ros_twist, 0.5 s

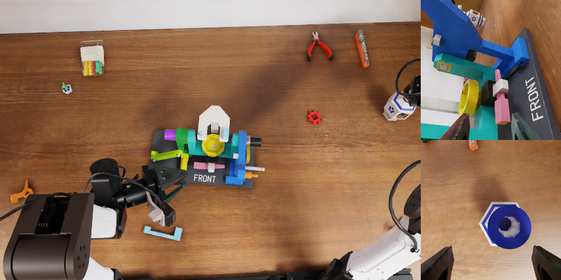R 420 -489 170, 49 -1 -87, -11 -99 -4, 63. L 256 87 84, 31 -93 -20, -42 6 -90, 34. Camera 33 35 906, 36 -2 -93, -4 -100 1

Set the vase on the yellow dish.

right_twist: {linear: {x: 0.001, y: 0.000, z: -0.001}, angular: {x: 0.00, y: -0.01, z: 0.00}}
right_gripper: {position: 0.064}
left_twist: {linear: {x: 0.000, y: 0.000, z: 0.000}, angular: {x: 0.00, y: 0.00, z: 0.00}}
left_gripper: {position: 0.034}
